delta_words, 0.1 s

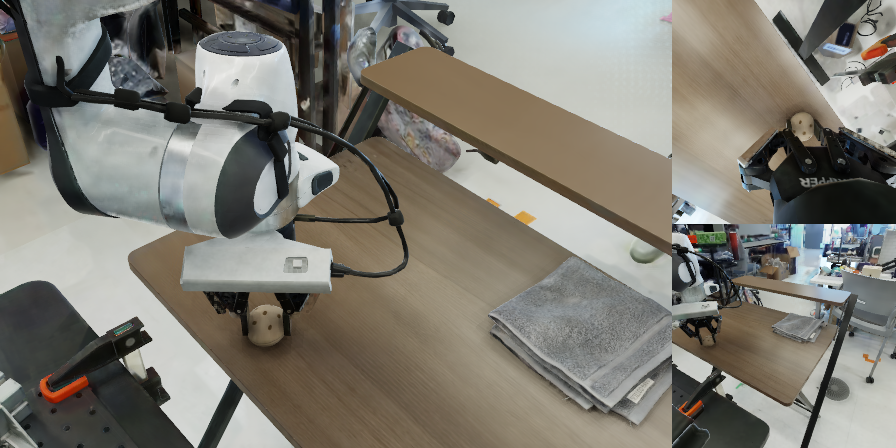R -78 608 572, 0 100 1, -100 0 1, 42. Camera 629, 0 63 78, 100 0 0

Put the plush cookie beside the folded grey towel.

R up 4 near 1 tipaway 0 close 40
